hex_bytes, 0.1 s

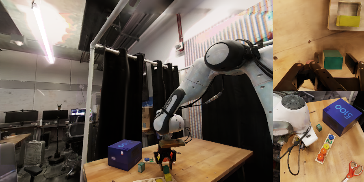R 161 366 710, 1 100 -3, -99 1 -16, 49. Camera 392, 1 -14 99, 100 4 0

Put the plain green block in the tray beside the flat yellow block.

800800800800800800736
